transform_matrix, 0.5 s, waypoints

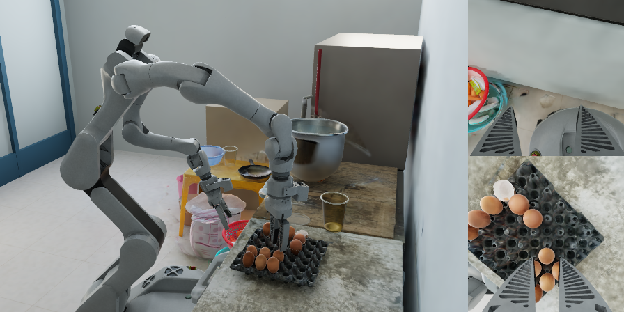R 550 -390 116, 0 1 -100, 46 -89 -1, 45. L 332 204 -129, 41 -4 -91, -1 -100 4, 119. Base. Camera 498 -1717 904, -7 94 -34, 100 7 0
right matrix: 0.887 0.461 0.004 0.550 0.461 -0.887 0.012 -0.390 0.009 -0.009 -1.000 0.116; gripper: 0.045
left matrix: 0.912 -0.013 0.410 0.332 0.003 -0.999 -0.038 0.204 0.410 0.036 -0.911 -0.129; gripper: 0.119
base: 0.000 0.000 0.000

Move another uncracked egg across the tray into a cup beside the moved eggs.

right matrix: 0.892 0.452 0.011 0.526 0.452 -0.892 0.006 -0.227 0.013 0.000 -1.000 0.112; gripper: 0.047
left matrix: 0.912 -0.012 0.411 0.332 0.003 -0.999 -0.037 0.204 0.411 0.035 -0.911 -0.129
